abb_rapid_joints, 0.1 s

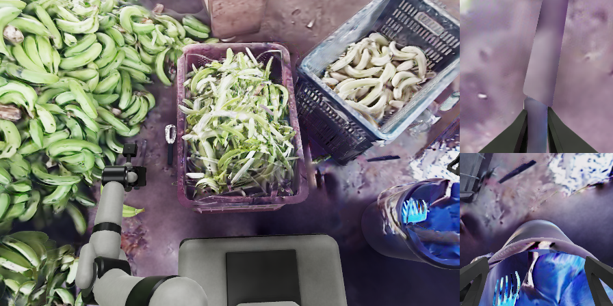R joints -91 65 -110 -57 115 51 -5, 341 -529 341, 17 -8 -98, -37 -93 1, 89. L joints -10 42 -13 -73 35 53 -12, 417 413 32, 25 -2 -97, -1 -100 2, 17. Camera 177 114 1032, 31 -3 -95, -2 -100 3
T_ROB_R: MoveAbsJ [-91.3,65.0,-110.1,-57.5,114.5,50.9,-5.4], vmax, fine, tool0;
T_ROB_R: g_MoveTo 88.9;
T_ROB_L: MoveAbsJ [-10.2,41.9,-13.1,-73.3,34.5,52.8,-11.8], vmax, fine, tool0;
T_ROB_L: g_MoveTo 16.6;

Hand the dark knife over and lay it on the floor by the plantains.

T_ROB_R: g_MoveTo 89.7;
T_ROB_L: MoveAbsJ [-10.7,41.5,-13.7,-72.6,33.9,53.5,-10.6], vmax, fine, tool0;
T_ROB_L: g_MoveTo 0.0;
